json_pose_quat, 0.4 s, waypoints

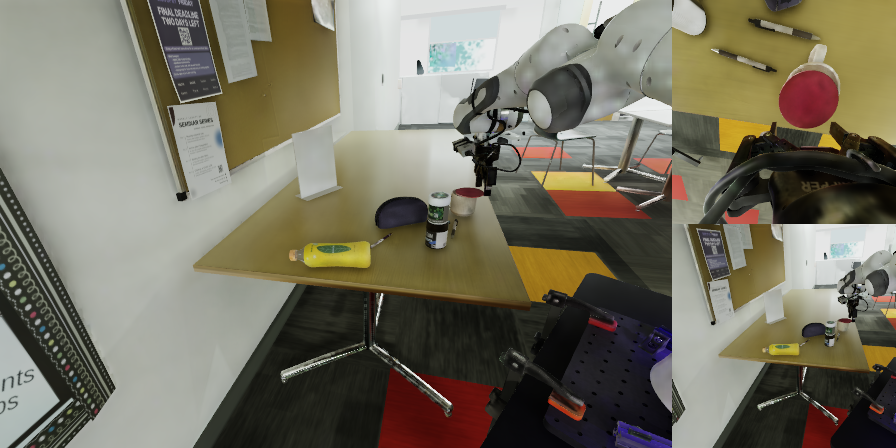R 544 -570 86, -2 0 -100, 64 -77 -1, 90. Camera 140 496 514, 66 -60 -45, -70 -71 -6
{"arm": {"position": [0.544, -0.570, 0.086], "rotation": [0.002, -0.941, -0.340, 0.010], "gripper": 0.090}}

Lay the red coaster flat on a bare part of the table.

{"arm": {"position": [0.555, -0.570, 0.074], "rotation": [-0.001, -0.940, -0.341, 0.000]}}
